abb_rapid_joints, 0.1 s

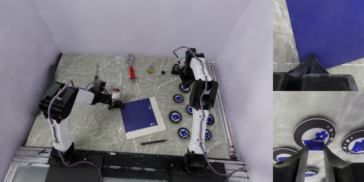R joints -1 144 131 -69 1 -20, 487 -331 41, 14 -2 -99, 31 -95 6, 28. L joints -18 114 50 10 60 50, 319 61 20, 2 -92 -40, -100 -2 0, 0. Camera -133 -42 920, 53 3 -85, 6 -100 1
T_ROB_R: MoveAbsJ [-1.4,144.3,130.5,-68.7,0.8,-19.8], vmax, fine, tool0;
T_ROB_R: g_MoveTo 28.3;
T_ROB_L: MoveAbsJ [-17.7,113.7,49.8,9.6,60.0,50.2], vmax, fine, tool0;
T_ROB_L: g_MoveTo 0.0;

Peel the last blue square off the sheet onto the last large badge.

T_ROB_R: MoveAbsJ [-1.2,145.5,130.7,-68.0,0.9,-19.5], vmax, fine, tool0;
T_ROB_R: g_MoveTo 0.0;
T_ROB_L: MoveAbsJ [-17.5,114.8,49.2,6.7,56.6,50.4], vmax, fine, tool0;
